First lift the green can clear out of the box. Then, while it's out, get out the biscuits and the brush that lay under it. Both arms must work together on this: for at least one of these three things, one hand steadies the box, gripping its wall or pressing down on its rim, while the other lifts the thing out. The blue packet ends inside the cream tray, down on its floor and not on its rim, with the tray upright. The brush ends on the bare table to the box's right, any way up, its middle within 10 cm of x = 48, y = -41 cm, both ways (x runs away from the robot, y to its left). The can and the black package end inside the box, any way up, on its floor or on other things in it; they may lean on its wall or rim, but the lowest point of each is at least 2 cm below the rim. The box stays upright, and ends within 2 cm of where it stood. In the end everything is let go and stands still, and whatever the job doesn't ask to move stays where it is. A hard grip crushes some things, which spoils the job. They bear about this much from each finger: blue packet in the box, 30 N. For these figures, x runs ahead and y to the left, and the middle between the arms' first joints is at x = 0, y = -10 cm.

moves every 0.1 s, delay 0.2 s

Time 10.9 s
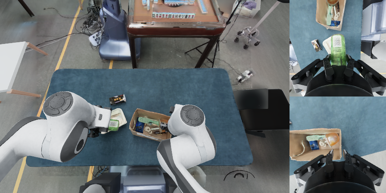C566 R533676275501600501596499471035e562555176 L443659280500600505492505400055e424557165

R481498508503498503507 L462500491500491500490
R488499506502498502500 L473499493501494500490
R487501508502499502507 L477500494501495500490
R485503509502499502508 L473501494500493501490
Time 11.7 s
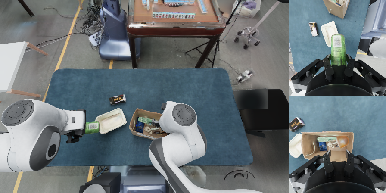C566 R521676281495600508597507476053e560554181 L421659275499600505513505401055e426560157

R480504512503498503505 L461501491500492500490
R486504508 L474500493500495500490
R488502507502499502507 L478500494500495500490
R486501508502498502507 L473500494500493501490
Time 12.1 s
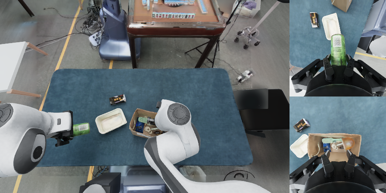C566 R515678284492599511597511478061e558554186 L408659272499600505523505403055e428561156

R480503511503498503505 L461500491500491500490
R486504508 L473500494500494500490
R490503507502499501509 L478500496500495500490
R491500506501499501509 L477501496500494501490
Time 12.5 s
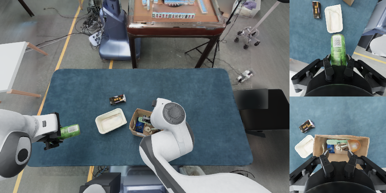C566 R509678287489598513597514481067e556554189 L397659269498600505533505406055e430561155

R489501506501499502508 L471501495500494501490
R491503505 L477501496500496500490
R494502504501499501500 L486500499500497500490
R495501503 L487500499500498500490
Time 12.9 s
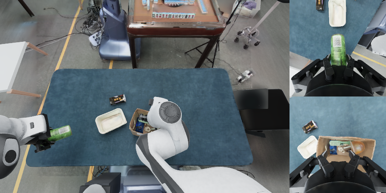C566 R506679290487598515597515482077e554554192 L388659266497600505541505409055e431561156

R496500503501500501500 L488500498500498500490
R496501503 L490501498
R496501502501500501500 L491500499500499501490
R496501502 L492500499500498501490
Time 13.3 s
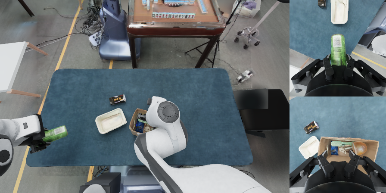C566 R504679291486598516597516483077e553554194 L383659266498600504545505411055e431560158

R497501502 L491501499
R497501502501499500500 L491501499500498500490
R497501502 L494501500
R498501501 L497500501
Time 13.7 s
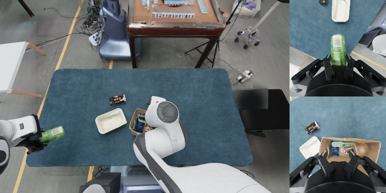C566 R503679291486598517597517484077e553554194 L380659265497600504547505412055e431560158

hold
hold
hold
hold
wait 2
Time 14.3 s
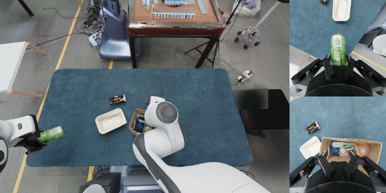C566 R502680292486597517597517484077e552554195 L379659265497600504548505412055e431559159

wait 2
R498509501
R497518503
R495530505
R493534507
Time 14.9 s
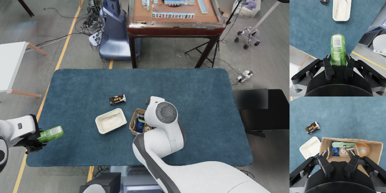C566 R502683292486598517597517484077e550554198 L379659265497600504547505412055e431559159

R494526506
R495524505
R496521504
R495523504
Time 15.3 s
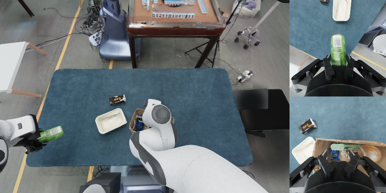C566 R500695294486598517597517484077e542557209 L379659265497600504547505412055e431559159

R496519504
R497513503
R499510502
R499507501
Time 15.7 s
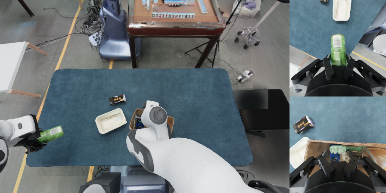C566 R498703295486598517597517484077e537560215 L379659265497600504547505412055e431559159

R499506502
R500505501
R500507502
R499508501
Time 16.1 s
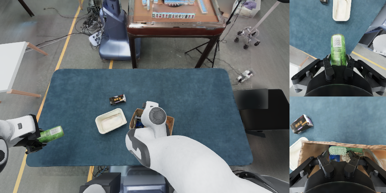C566 R498706296486598517597517484077e535561218 L379659265497600504547505412055e431559159

R499505501
R499501501500499501492
R499499501500499500492
R499499501500500500460
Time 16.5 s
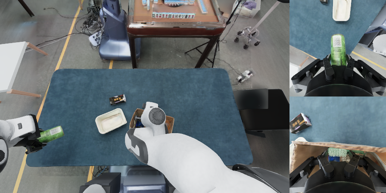C566 R498709296485597517597517484073e534563221 L379659265497600504547505412055e431559159

R498499500500500500460
R499500500500500500460
R500500500500500500460
R500500500500500500460
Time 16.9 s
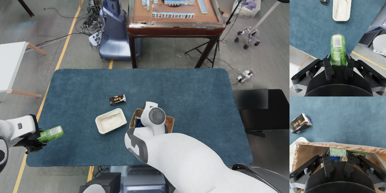C566 R497708296485597517597517484054e534563221 L379659265497600504547505412055e431559159

R500500500500500500460
R496495501500500503460
R493490501501500506490
R492484501502499511490
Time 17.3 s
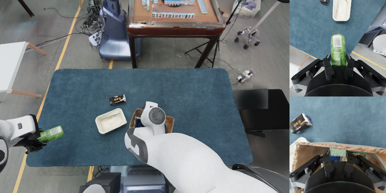C566 R497708296485597517597518484052e535562221 L379659265497600504547505412055e431559159

R496488500502499509490
R497487501502500511490
R496491500501500508490
R494484500503499513490
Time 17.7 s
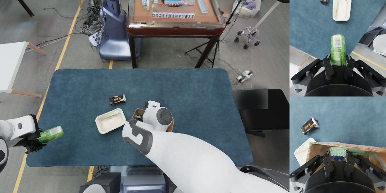C566 R495704297473594519594530485052e539561220 L379659265497600504547505412055e431559159

R494479500503499516490
R494473501504500518490
R496471503504500515490
R497465498501499507490
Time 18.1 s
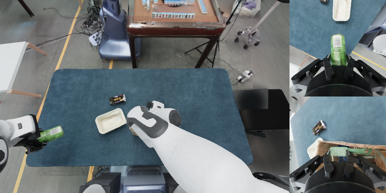C566 R492697297456587522587548486052e542559216 L379659265497600504547505412055e431559159

R498455497
R501447498
R502451496
R508468496498500493490
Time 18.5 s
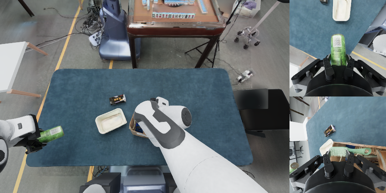C566 R491681298447582524582556488052e544556203 L379659265497600504547505412055e431559159

R511477498497500486490
R513484498496500483490
R514486498496500484490
R527492504495500488490
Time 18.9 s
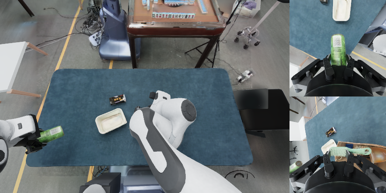C566 R494668297458588522588546487052e543554188 L379659265497600504547505412055e431559159

R534496508495500492490
R532498509495500495490
R530499509496499495490
R529500508495499494490
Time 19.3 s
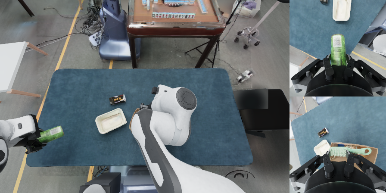C566 R506665300472595516594530484052e542554186 L379659265497600504547505412055e431559159

R536501510495499493490
R525500508496499496490
R522500508496500496490
R527500506496499494490
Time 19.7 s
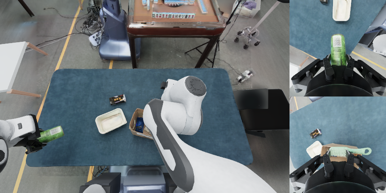C566 R517665303479597510596523484052e544554190 L379659265497600504547505412055e431559159

R538500510495499493490
R526500508496500496490
R522502508496500496490
R526504507495499494490
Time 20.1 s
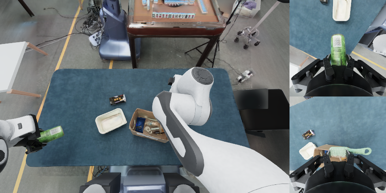C566 R529665307485599505597515484052e546554195 L379659265497600504547505412055e431559159

R537505510494499492490
R526503509496500495490
R520510506496500496490
R520517504496499495490
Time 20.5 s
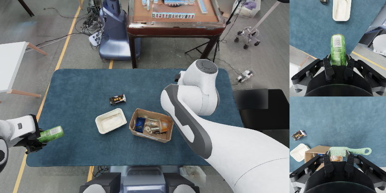C566 R541668311493600498598506484052e550555204 L379659265497600504547505412055e431559159

R530524508495499493490
R521515508497500496490
R511517504
R506524501
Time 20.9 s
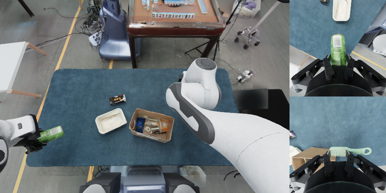C566 R549675312499600492599500485052e553557211 L379659265497600504547505412055e431559159

R510537502
R509527503
R505521503
R501523500
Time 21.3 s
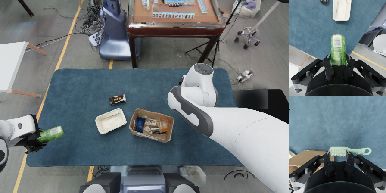C566 R552688314499600492599500485052e557560219 L379659265497600504547505412055e431559159

R500537499
R502529500
R503523502
R502523501
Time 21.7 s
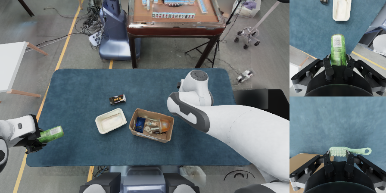C566 R552698313499600492599500485052e560563225 L379659265497600504547505412055e431559159

R500533500
R502527500
R503516501
R502511501
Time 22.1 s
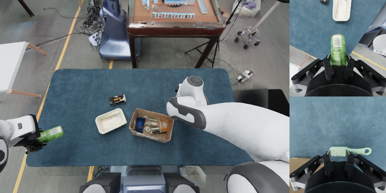C566 R552710313499600492599500485052e562567233 L379659265497600504547505412055e431559159

R500515500
R501515501
R503509502
R502506501
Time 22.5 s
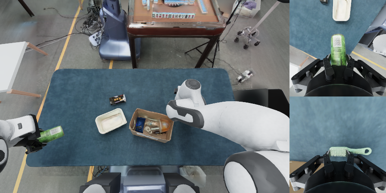C566 R552715313499600492599500485052e563570236 L379659265497600504547505412055e431559159

R501507500
R501508500
R502508501
R502506501
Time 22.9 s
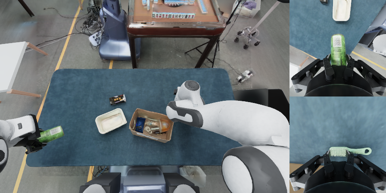C566 R552718313499600492599500485052e564572239 L379659265497600504547505412055e431559159

R502503501500500499514
R501501500500500499514
R501500500500500499514
R502500500500500499508
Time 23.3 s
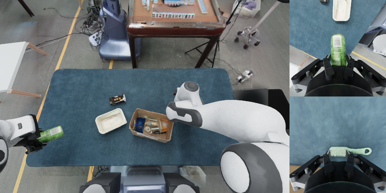C566 R552720314499600492599499485055e564573240 L379659265497600504547505412055e431559159

hold
hold
hold
hold
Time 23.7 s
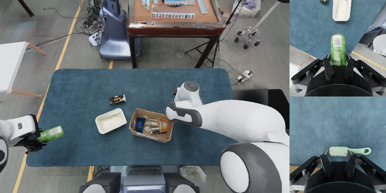C566 R553720314500600492599499485066e564573240 L379659265497600504547505412055e431559159

hold
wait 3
R500488500
R500477500
R499457499
